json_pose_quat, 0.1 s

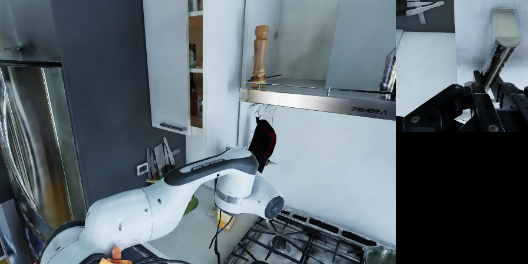R 694 77 533, 51 86 -1, 0 1 100, 18. Camera 10 -413 912, 70 64 -32, 68 -73 0
{"arm": {"position": [0.694, 0.077, 0.533], "rotation": [0.188, 0.188, 0.686, 0.678], "gripper": 0.018}}

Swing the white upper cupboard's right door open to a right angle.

{"arm": {"position": [0.677, 0.058, 0.533], "rotation": [0.182, 0.182, 0.683, 0.684], "gripper": 0.059}}
